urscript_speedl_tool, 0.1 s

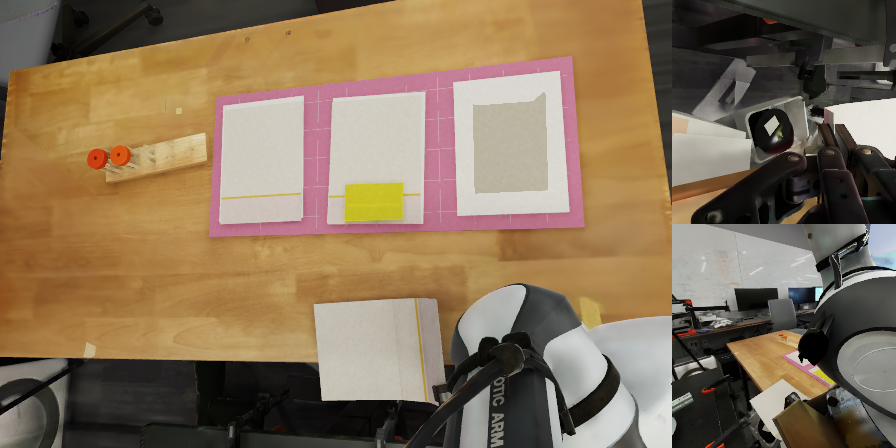R -28 666 -132, -62 75 -24, -75 -65 -8, 2. Camera 706, -26 95 16, 97 26 0

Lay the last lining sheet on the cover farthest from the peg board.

speedl(in_tool([0.001, -0.005, -0.002, 0.00, 0.00, 0.00]), a=5)
rq_move(255)
